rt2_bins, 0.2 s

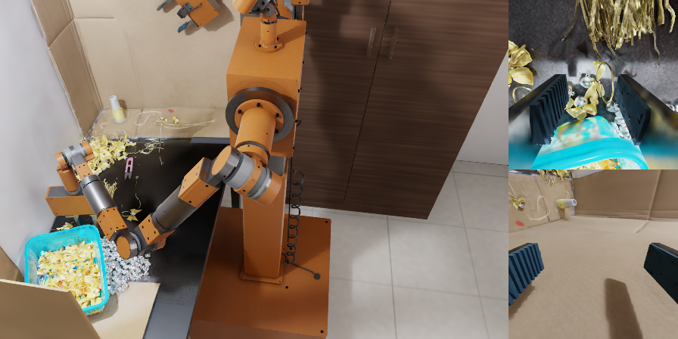R 376 -366 426, 78 -1 -63, 63 2 78, 88. L 537 234 33, 1 0 -100, -98 -21 -1, 41. Camera -106 989 1196, 10 -67 -74, -99 -14 0

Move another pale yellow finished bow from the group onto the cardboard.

0 128 128 128 128 128 128 0 128 125 122 127 129 122 135
